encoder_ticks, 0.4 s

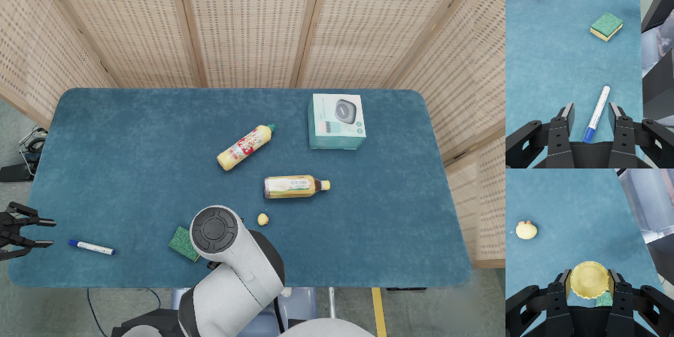R joints 26 -6 21 -155 3 152 112, 286 42 118, 2 1 -100, -92 39 -2, 42. L joints 43 6 13 -136 -27 107 101, 280 496 147, 7 -64 -76, -96 -24 11, 40. Camera 222 -16 853, 36 1 -93, 7 -100 1
2339,1982,2290,279,2081,3772,3323,42,2539,2114,2198,496,1739,3266,3201,40

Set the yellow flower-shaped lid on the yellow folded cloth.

2398,2205,2310,500,1947,3729,3515,2,2539,2114,2198,496,1739,3266,3201,40
